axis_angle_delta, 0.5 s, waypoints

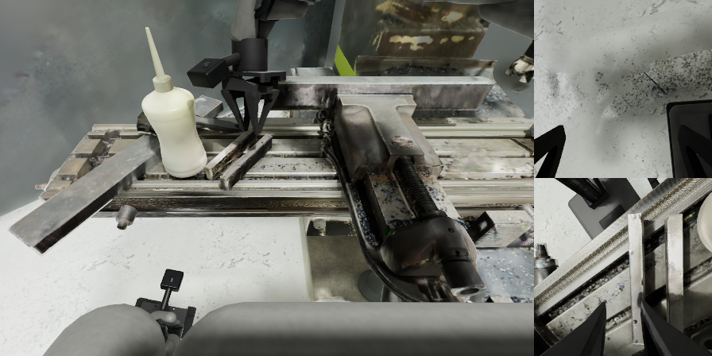R 448 88 91, -37 0 -93, 56 80 -22, 27. L 279 308 -360, 47 16 -87, -9 -97 -23, 89. Base. Camera 63 61 362, 69 0 -72, 0 -100 1

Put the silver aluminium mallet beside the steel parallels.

right position: -0.2 -12.5 3.4; rotation: 0.15 -0.13 -0.98 32.0; gripper: 2.8
left position: 0.0 0.0 0.0
